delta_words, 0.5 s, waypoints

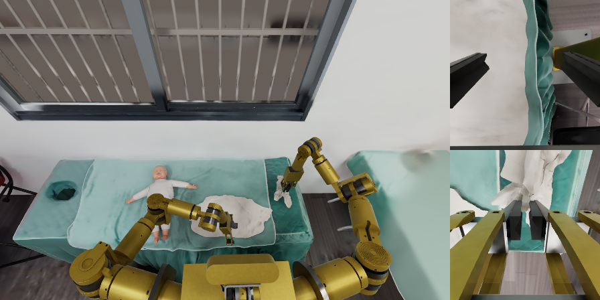R 385 1126 595, 1 100 -1, 100 -1 6, 9. L 62 1213 361, 25 97 0, -4 1 -100, 90. Camera 1286, 1 78 62, 100 -1 0

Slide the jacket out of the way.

R left 1 away 4 tipaway 0 close 9 L right 3 up 9 near 1 ccw 1 tipright 1 open 1
